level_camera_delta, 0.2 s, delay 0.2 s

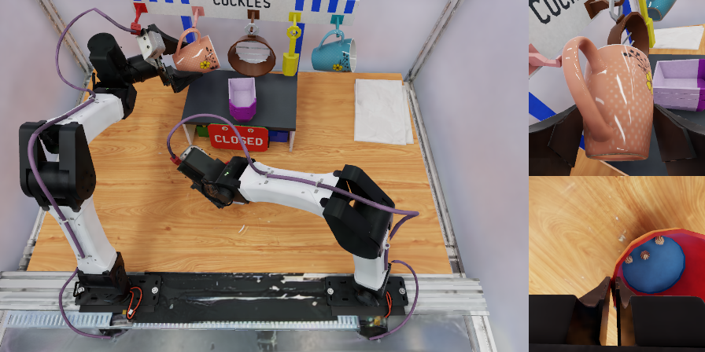R -103 781 344, -30 86 41, 63 -14 76, 5. L -172 591 632, 92 -5 39, 38 32 -87, 76. Camera 855, 1 89 46, 100 -2 0

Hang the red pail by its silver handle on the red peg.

R496500499499498502495 L500493501506500500482
